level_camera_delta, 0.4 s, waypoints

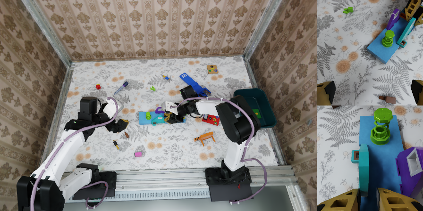R 17 892 433, -76 64 -2, -3 1 100, 19. L -199 788 395, 54 67 51, 69 0 -73, 84. Camera 939, -2 87 49, 100 2 0

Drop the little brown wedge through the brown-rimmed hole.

R513483493499499500499 L500500500500500500499
